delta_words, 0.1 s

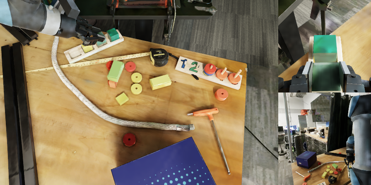R -142 504 482, 63 69 36, 50 0 -87, 30. Camera 559, 0 89 45, 100 0 0

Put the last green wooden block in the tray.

R left 1 down 5 tipaway 0 close 30
